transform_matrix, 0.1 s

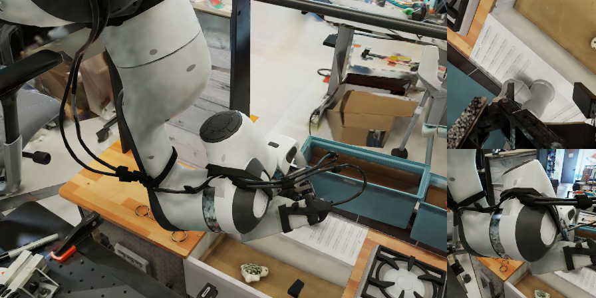R 623 -124 211, 43 -21 -87, -56 70 -45, 68. Camera 80 -349 882, 61 45 -65, 60 -80 0
matrix: -0.707 -0.558 0.434 0.623 -0.683 0.698 -0.215 -0.124 -0.183 -0.448 -0.875 0.211; gripper: 0.068

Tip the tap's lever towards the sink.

matrix: -0.511 -0.661 0.550 0.648 -0.840 0.519 -0.158 -0.135 -0.181 -0.543 -0.820 0.237
